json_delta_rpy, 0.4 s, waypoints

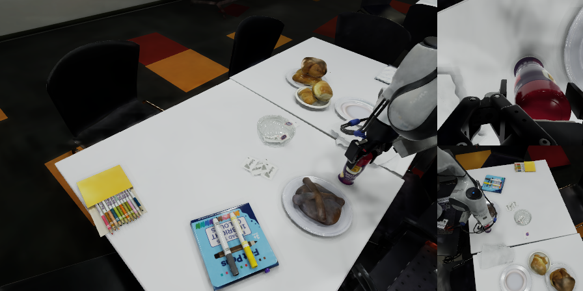R 376 -116 87, 0 0 -100, 25 97 0, 68. Camera 237 518 618, 54 -45 -71, -58 -81 7

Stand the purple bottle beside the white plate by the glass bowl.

{"arm": {"position": {"x": -1.4, "y": 1.9, "z": -0.1}, "rotation": {"roll": -0.2, "pitch": 0.1, "yaw": -0.4}, "grip": 0.96}}
